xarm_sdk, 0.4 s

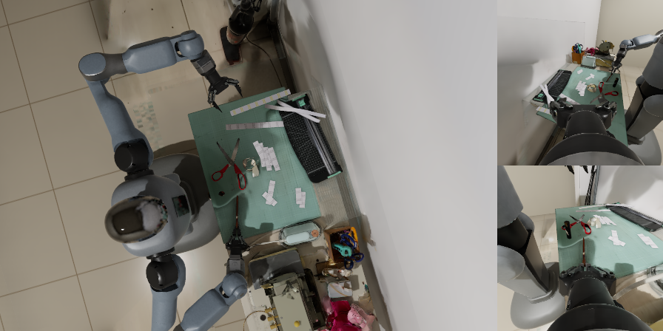R 254 -165 19, 19 68 -71, 96 -28 0, 7. L 382 326 194, 28 -77 -58, -94 -35 0, 100. Camera 394 23 1987, -1 3 -100, 96 -28 -2
right.set_servo_cartesian([254.1, -164.8, 18.6, -179.8, -45.0, 73.8])
right.set_gripper_position(55)
left.set_servo_cartesian([382.2, 325.5, 193.6, -180.0, -54.9, -69.8])
left.set_gripper_position(824)

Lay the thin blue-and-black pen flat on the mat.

right.set_servo_cartesian([255.6, -165.3, 17.0, -179.8, -45.0, 73.7])
right.set_gripper_position(181)
left.set_servo_cartesian([382.0, 325.6, 193.3, -180.0, -54.8, -69.8])
left.set_gripper_position(831)
